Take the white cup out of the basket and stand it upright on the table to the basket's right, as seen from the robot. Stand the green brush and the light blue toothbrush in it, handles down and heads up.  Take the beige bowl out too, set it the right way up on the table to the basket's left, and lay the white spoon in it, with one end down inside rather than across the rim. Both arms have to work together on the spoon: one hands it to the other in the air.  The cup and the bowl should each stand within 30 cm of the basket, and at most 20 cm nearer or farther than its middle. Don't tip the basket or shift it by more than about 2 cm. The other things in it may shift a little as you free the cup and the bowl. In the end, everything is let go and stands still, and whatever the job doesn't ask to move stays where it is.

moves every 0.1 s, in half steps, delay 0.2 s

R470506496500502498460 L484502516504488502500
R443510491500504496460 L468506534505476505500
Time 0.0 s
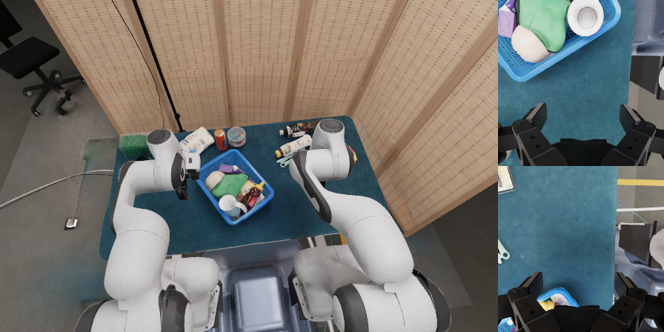C558 R559734379503600499510499400085e566650261 L433733371503600501510500400085e442649253

R395520483503508494460 L442510561511456507500
R362528477503510492473 L421518581511442511500
R344538473503510492487 L408524595510434513500
R342542472503512490500 L403530603508432515500
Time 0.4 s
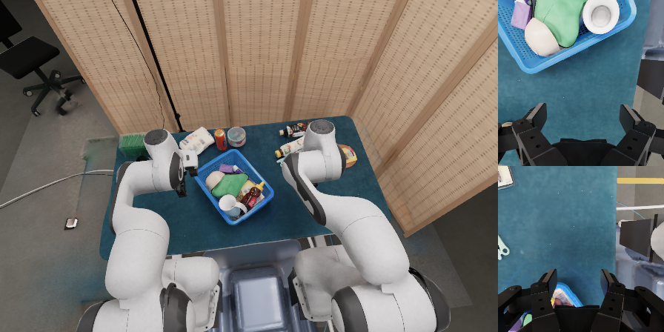C558 R550734378505600500508499400048e566650261 L430733376502600507522506403085e443648254

R344546475503512492500 L404530607508430515500
R343546479501512492500 L404532607508430515500
R341546482499512492500 L415528598508438513500
R337542486497514494500 L422526589509446511500
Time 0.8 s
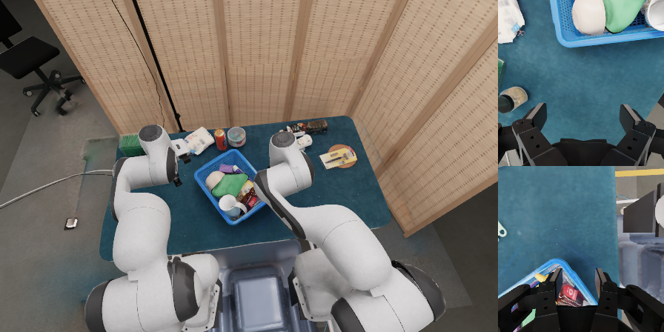C558 R526738373510599504503503400040e564649262 L416735388492599514554516417085e445644266

R332542487497514494500 L441520569505460509500
R330542487495514495500 L455516553503470508500
R328542487495512495500 L472512535501480506500
R330542487495512493500 L481510522500488504500
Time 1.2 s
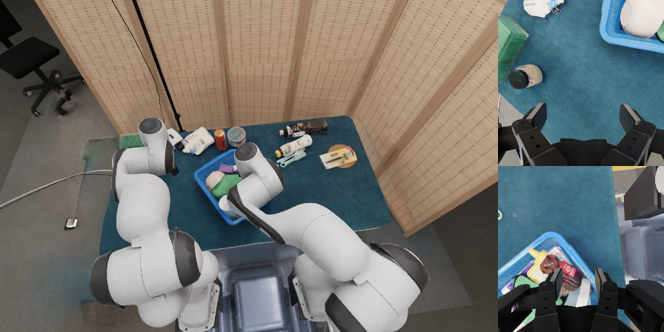C558 R504743368516599507498507400040e560646270 L407737400484597516573522435085e445642279

R338556494497512492500 L488508513500494504500
R345572497497514490500 L489508509
R379592503495514491500 L489508509
R408608507493512495500 L489508509
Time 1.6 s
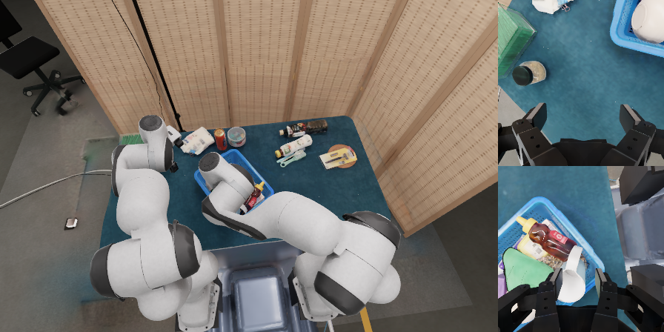C558 R480748364520598508493509401040e552643286 L405737402483597516576523439085e444641282

R442598511490510497500 L491510509
R464582512492508499500 L493508509
R477550509494504499500 L497506506
R483524508 L498502504
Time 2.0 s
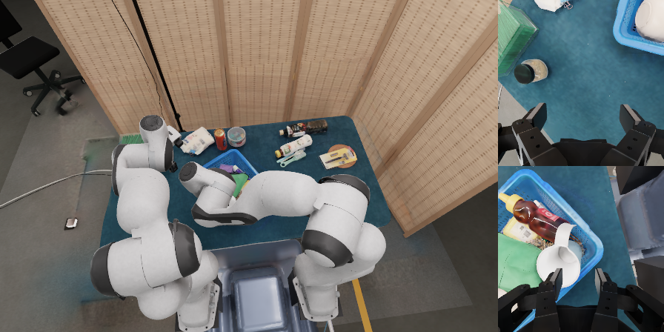C558 R468761363524597506488509401040e546644307 L404738402481597515576524440085e444641283

R489508507
R493502507
R495504505
R496506503
